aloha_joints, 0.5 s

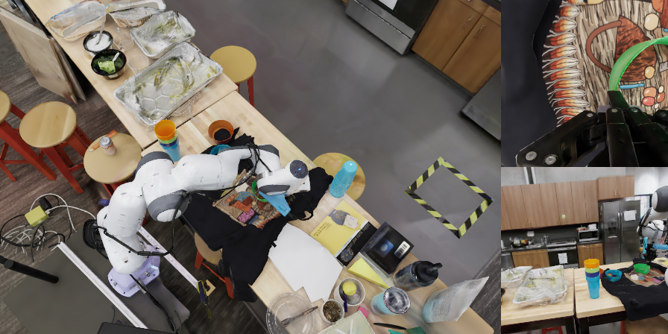R joints -22 23 -9 -105 16 124 -38, 551 -279 72, 1 19 -98, 3 98 19, 2. Camera 19 -553 1449, 36 29 -89, 64 -77 1
[-0.376, 0.407, -0.164, -1.839, 0.274, 2.157, -0.664, 0.02]

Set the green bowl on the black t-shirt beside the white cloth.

[-0.380, 0.416, -0.160, -1.824, 0.276, 2.157, -0.666, 0.00]
